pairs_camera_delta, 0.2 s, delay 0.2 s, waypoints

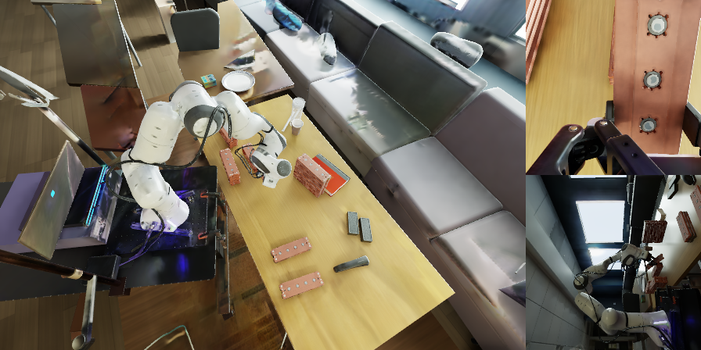R 5 -24 1312, -25 1 97, 86 -45 23, 61. Camera 1173, 1 -54 -84

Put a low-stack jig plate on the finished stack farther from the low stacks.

position x=+12 y=+41 z=-67 rotation rx=-0.1 ry=-1.2 rz=+0.9 grip=-41
